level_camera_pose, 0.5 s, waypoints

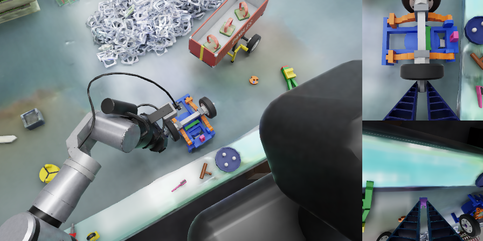R 344 860 336, -41 91 9, -70 -25 -67, 13. L -51 836 269, 42 86 27, 55 -1 -83, 17. Camera 918, 0 94 35, 100 0 0
R586715334459591509430475433013 L487709317542586527555499417017

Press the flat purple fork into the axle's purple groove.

R568709336437578494426438475000 L487709317543586527555499417000
